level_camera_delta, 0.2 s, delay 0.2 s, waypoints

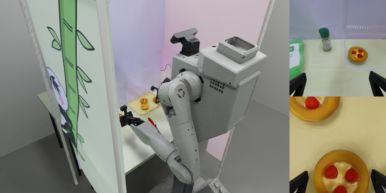R 112 1122 1592, -42 91 7, 17 0 99, 89. L -177 999 1190, -60 36 72, 77 1 64, 89. Camera 1149, 0 56 83, 100 0 0

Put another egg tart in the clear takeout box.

R500500500501500500471
